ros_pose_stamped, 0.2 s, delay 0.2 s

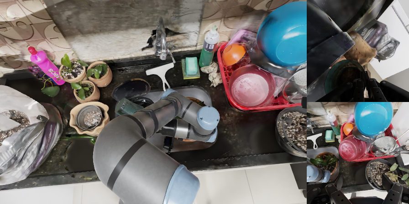R 373 -373 414, 45 -3 -89, 0 -100 3, 87. L 417 144 116, 13 99 5, -80 7 60, 7. Camera 154 6 895, 41 7 -91, 3 -100 -7
right_pose: {position: {x: 0.3727, y: -0.3734, z: 0.4143}, orientation: {x: 0.973, y: 0.001, z: 0.229, w: 0.013}}
right_gripper: {position: 0.0873}
left_pose: {position: {x: 0.4166, y: 0.1439, z: 0.1157}, orientation: {x: -0.269, y: 0.636, z: 0.625, w: 0.365}}
left_gripper: {position: 0.0066}

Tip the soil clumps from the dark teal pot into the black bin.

left_pose: {position: {x: 0.4153, y: 0.1433, z: 0.1143}, orientation: {x: -0.267, y: 0.635, z: 0.626, w: 0.365}}
left_gripper: {position: 0.0000}
